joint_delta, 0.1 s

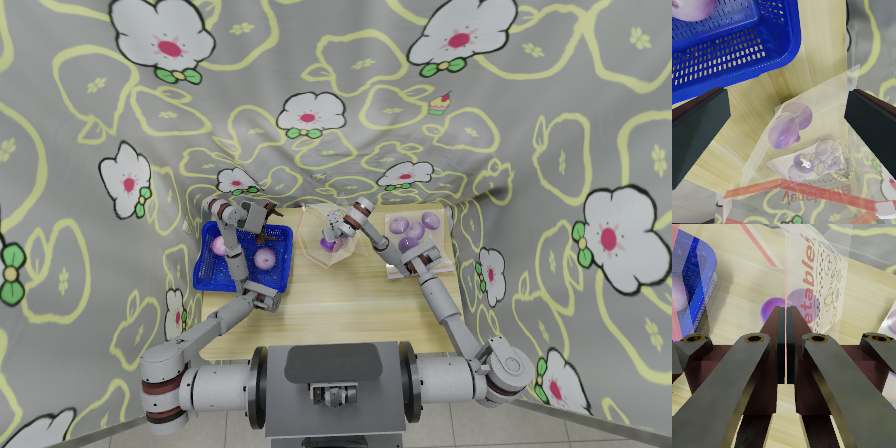R joints 159 -106 -119 -91 26 136 32, 436 -9 286, 32 10 -94, 34 -94 2, 1. L joints -121 -110 103 -119 -15 138 -101, 480 182 223, 12 -40 -91, 91 -32 25, 77. Camera 63 -7 1347, 35 -1 -94, -3 -100 0

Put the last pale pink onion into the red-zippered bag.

R500500500496498497502499 L524509492495579487613501
